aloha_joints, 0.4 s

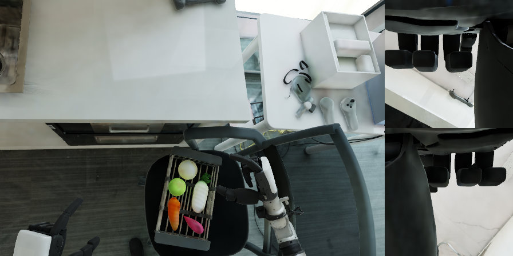R joints 4 -66 -23 3 23 -48 -3, 309 -180 145, 54 82 -17, -63 27 -72, 104, tips -7 -49 198, -6 -173 206, 2 -82 117, 27 -85 124, 49 -87 125. L joints 1 68 15 6 -20 -45 0, 307 197 141, 33 -87 -38, -83 -8 -55, 105, tips -30 -38 209, -28 -161 211, -24 -74 121, -47 -79 116, -69 -87 112. Camera 343 112 845, 15 -31 -94, -30 -92 26
[0.020, 1.190, 0.262, 0.113, -0.355, -0.784, -0.003, 1.00, -0.030, -0.038, 0.209, -0.028, -0.161, 0.211, -0.024, -0.074, 0.121, -0.047, -0.079, 0.116, -0.069, -0.087, 0.112, 0.066, -1.150, -0.399, 0.058, 0.409, -0.837, -0.055, 1.00, -0.007, -0.049, 0.198, -0.006, -0.173, 0.206, 0.002, -0.082, 0.117, 0.027, -0.085, 0.124, 0.049, -0.087, 0.125]

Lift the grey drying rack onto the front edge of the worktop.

[0.007, 1.169, 0.137, -0.029, -0.409, -0.614, 0.028, 0.86, -0.031, -0.043, 0.209, -0.029, -0.156, 0.211, -0.024, -0.074, 0.121, -0.047, -0.079, 0.116, -0.069, -0.087, 0.112, 0.228, -1.136, -0.511, -0.038, 0.259, -0.751, -0.121, 0.89, -0.007, -0.051, 0.198, -0.006, -0.171, 0.206, 0.002, -0.082, 0.117, 0.027, -0.085, 0.124, 0.049, -0.087, 0.125]
